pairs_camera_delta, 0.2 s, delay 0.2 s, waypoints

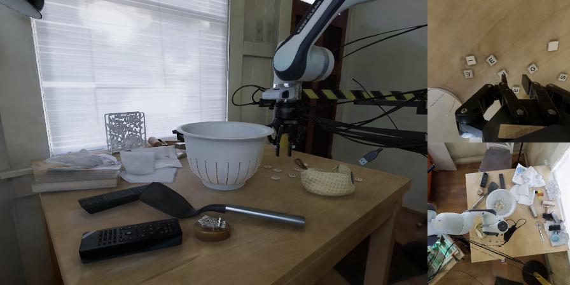R 229 33 821, -1 99 16, 100 1 -3, 34. Camera 275, 1 -97 -23

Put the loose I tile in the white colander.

position x=-62 y=+11 z=+25 rotation rx=-1.8 ry=-7.0 rz=-1.6 grip=+1
